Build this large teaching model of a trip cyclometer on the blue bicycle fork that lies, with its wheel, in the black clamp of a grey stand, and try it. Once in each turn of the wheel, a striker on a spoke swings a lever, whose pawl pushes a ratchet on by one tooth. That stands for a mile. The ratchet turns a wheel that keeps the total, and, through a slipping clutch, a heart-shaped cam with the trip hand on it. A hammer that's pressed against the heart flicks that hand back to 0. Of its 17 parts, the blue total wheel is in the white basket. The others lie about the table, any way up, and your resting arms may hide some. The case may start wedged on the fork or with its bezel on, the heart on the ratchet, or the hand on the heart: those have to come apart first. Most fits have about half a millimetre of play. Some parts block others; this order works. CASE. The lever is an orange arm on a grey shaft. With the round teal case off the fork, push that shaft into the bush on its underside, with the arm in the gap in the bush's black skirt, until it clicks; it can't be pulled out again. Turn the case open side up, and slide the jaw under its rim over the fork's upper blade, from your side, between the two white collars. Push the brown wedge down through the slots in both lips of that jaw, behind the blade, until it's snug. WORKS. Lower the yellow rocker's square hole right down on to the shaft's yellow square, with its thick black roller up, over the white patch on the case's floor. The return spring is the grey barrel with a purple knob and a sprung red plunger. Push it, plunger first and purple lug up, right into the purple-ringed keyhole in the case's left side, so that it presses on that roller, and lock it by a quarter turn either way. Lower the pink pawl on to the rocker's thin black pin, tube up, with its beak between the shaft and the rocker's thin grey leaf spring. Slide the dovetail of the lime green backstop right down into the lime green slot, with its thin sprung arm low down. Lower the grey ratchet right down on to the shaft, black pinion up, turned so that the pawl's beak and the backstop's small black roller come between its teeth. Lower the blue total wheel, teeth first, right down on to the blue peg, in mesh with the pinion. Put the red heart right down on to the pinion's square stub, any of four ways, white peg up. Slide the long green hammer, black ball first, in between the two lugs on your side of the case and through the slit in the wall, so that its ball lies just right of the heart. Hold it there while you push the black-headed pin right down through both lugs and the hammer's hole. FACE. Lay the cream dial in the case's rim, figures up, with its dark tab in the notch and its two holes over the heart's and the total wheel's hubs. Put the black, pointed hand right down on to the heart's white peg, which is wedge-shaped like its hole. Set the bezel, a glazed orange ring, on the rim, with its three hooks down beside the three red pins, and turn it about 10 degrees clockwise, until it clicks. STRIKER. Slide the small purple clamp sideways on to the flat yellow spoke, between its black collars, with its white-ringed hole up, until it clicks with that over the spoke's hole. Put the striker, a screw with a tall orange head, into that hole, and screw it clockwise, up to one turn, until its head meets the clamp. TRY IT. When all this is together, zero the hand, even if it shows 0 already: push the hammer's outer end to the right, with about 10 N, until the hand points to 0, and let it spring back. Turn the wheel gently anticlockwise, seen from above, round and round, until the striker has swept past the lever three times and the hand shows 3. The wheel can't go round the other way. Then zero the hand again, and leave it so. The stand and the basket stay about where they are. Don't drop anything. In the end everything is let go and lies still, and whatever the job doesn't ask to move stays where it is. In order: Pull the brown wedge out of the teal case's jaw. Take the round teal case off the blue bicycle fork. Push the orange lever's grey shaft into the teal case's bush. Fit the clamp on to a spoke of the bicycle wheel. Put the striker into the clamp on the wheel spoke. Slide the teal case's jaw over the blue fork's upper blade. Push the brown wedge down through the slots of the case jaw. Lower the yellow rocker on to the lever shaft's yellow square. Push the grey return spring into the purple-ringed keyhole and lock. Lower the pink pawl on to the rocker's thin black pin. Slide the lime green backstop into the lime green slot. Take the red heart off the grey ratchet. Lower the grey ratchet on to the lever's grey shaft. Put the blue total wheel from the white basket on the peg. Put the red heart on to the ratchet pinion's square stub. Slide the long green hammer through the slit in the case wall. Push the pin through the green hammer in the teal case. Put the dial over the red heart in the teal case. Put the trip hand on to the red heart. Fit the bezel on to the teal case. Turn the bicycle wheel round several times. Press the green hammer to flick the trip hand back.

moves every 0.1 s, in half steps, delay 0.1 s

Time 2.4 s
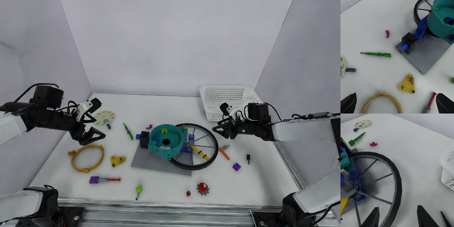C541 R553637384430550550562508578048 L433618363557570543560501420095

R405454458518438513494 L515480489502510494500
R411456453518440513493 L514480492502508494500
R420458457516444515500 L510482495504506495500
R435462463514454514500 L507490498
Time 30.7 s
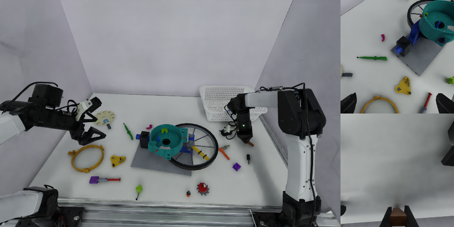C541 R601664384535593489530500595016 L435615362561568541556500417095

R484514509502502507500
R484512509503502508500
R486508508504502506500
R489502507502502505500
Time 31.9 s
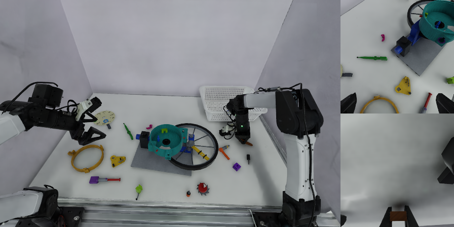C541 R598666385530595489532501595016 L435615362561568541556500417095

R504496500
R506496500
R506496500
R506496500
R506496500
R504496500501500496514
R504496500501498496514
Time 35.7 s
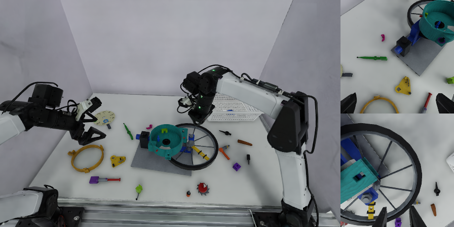C541 R531627379498598521566485574029 L435615362561568541556500417095

R431450461508516531500
R435454469509516533500
R440458473508514531500
R457466484505510526500
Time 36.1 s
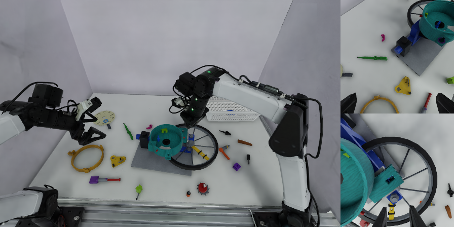C541 R521623372489597523571491569029 L435615362561568541556500417095

R464480488505508521500
R471490493504508518500
R471494493504506518500
R469492492504504518500
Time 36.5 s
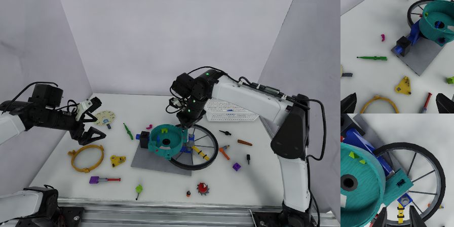C541 R518625370487596523574494567029 L435615362561568541556500417095

R470488495506504517500
R470484495506504517500
R470484495506504517500
R474484496504502517500
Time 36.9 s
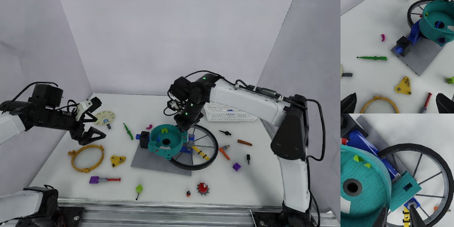C541 R515626370485596524575496566029 L435615362561568541556500417095

R479482499505502515500
R484480498505502515500
R485478499504500512500
R488478498504500512500
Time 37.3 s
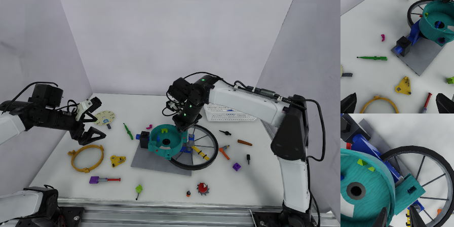C541 R514627369483596524576497565029 L435615362561568541556500417095

R488476498504500512500
R488476498504500512500
R490476498505500510500
R492482499503500508500
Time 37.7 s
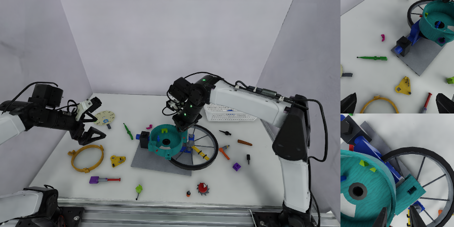C541 R513626370481595525576498564029 L435615362561568541556500417095

R494494500
R498504499
R500508500
R502508501
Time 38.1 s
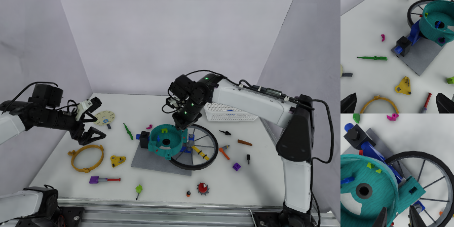C541 R512624369478594527576500564029 L435615362561568541556500417095

R502504501
R502504501
R502504501
R502504501
R500504500
R500504500
R500504500
R497518501
R494528504501498498500
R492536505
R490528505
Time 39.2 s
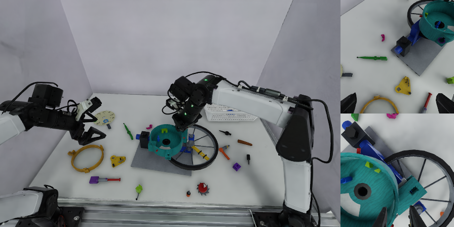C541 R512626369479594526576499564029 L435615362561568541556500417095

R488524508
R488524508
R490530509
R490534509
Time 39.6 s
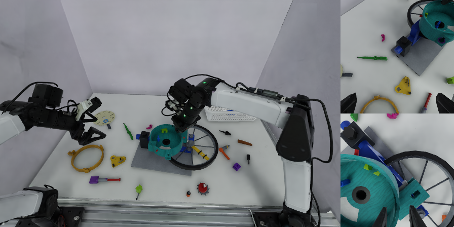C541 R511628370477594527576500564029 L435615362561568541556500417095

R491536512
R492536510
R495532509
R497526507
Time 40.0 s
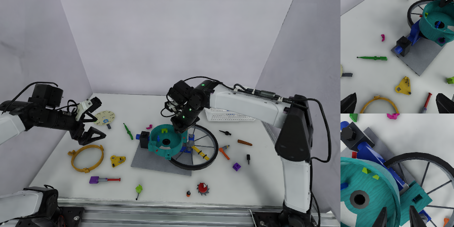C541 R510630370477593527576500564029 L435615362561568541556500417095

R497522507
R498520506
R498522506
R500520504
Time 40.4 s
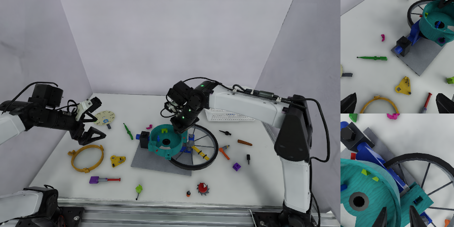C541 R510630371477593527576500564029 L435615362561568541556500417095

R500512504
R501504503
hold
hold
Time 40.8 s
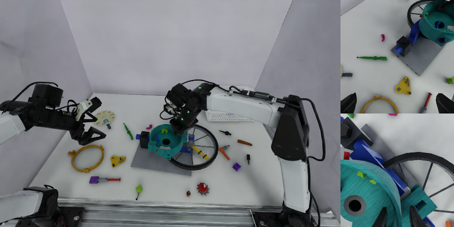C541 R510633371478594526576499565029 L435615362561568541556500417095

hold
R500498500500500500471
R498498499500502500471
R500498500500502500484
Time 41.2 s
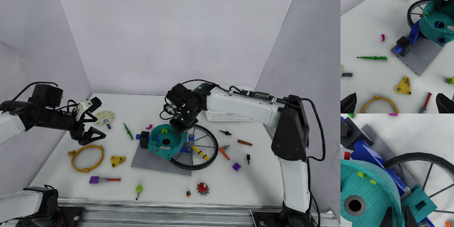C541 R510633371478594526576499565013 L435615362561568541556500417095

R500498500501498498492
R501498503501496498492
R500498500501496498492
hold
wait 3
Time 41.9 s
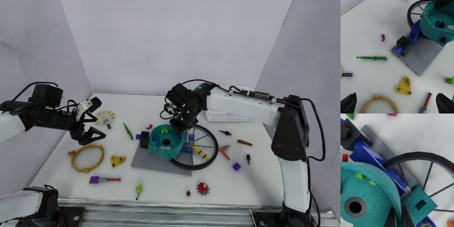C541 R510633371478594526577500564009 L435615362561568541556500417095

R500498496
R497498490498496499492
R497498486
R497498484496496500492
R496498477
R494498470
R494498464
R495496457
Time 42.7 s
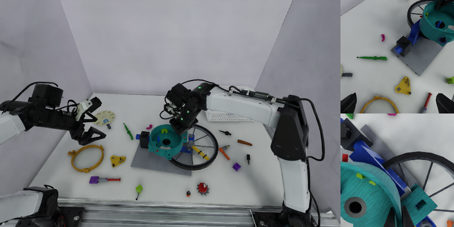C541 R510633371479594526577500564009 L435615362561568541556500417095

R493498450
R491498443
R492498437493496502492
R490496430493496502492
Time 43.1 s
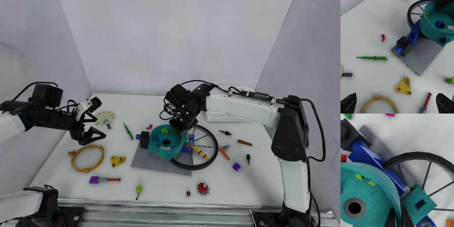C541 R510633371480594529578497563009 L435615362561568541556500417095

R489496421490494503493
R488496412489492502493
R485496404486490503493
R483496397484490503493
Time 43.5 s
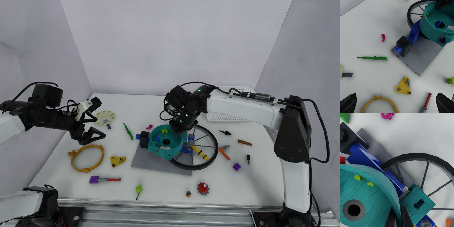C541 R510633371481593533579495561008 L435615362561568541556500417095

R483496393482488502493
R483496393482488502493
R481494386480488501493
R481494382480488503493
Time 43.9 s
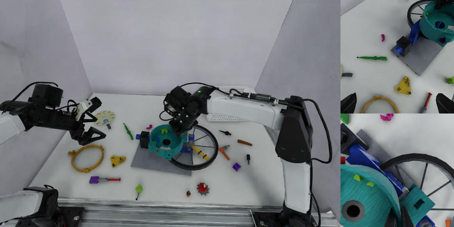C541 R510633371481592534580494560008 L435615362561568541556500417095

R481494375480488503493
R480494371478488502493
R480494373478488502493
R480494373476488502493
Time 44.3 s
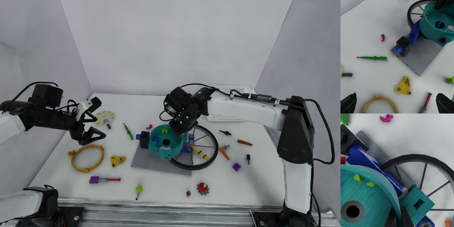C541 R510633371481591536580493560008 L435615362561568541556500417095

R480494373476488502493
R480494371474488501493
R480494373473488503493
R480494373473488503493
R480494373473488503493
R480494371473488503493
R480494371473488503493
R480494373473488503493
R480494371473488503493
R480494371473488503493
R480494373473488503493
R500500500500500500493
hold
R498500495
R497500490
R497500490
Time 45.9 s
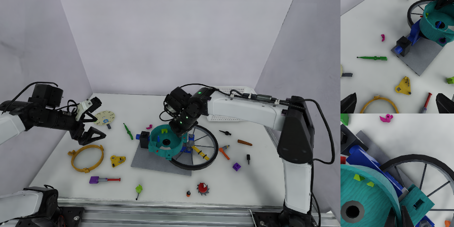C541 R510633371481591536579493560008 L435615362561568541556500417095

R496500483487496501493
R495500479475492503493
R495498474466490506493
R495498468459488508493
R493498463465488508493
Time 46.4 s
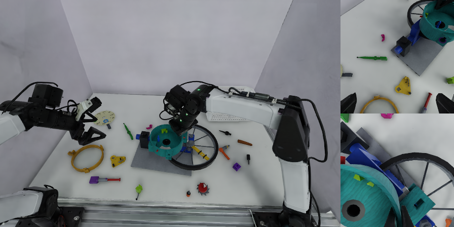C541 R510633371481593530579497561008 L435615362561568541556500417095

R492498459471490508493
R490498453475490510493
R490498453475492510493
R489498451478492509493
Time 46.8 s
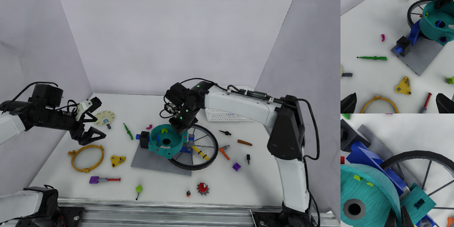C541 R510632371481595525579500561008 L435615362561568541556500417095

R488498446478492509493
R486498441479492509493
R485498437482492508493
R485498432482492508493
R486498429484492509493
R485498422483492506493
R485498415483490506493
R482498412483490506493
R482498406483488506493
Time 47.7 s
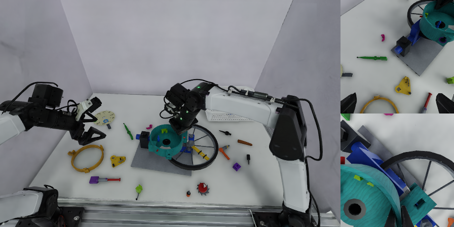C541 R510633371480594527580499561008 L435615362561568541556500417095

R481498399483488506493
R481498392481488506493
R478498387481486506493
R479498381482486504493
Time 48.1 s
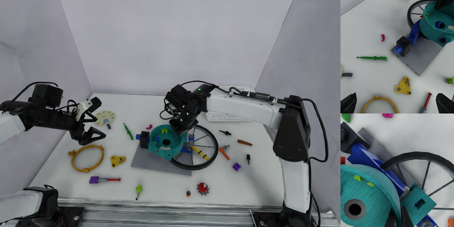C541 R510633371480593530580498560008 L435615362561568541556500417095

R478498378482486504493
R478498372482486502493
R475498367480486503493
R476498360478486502493
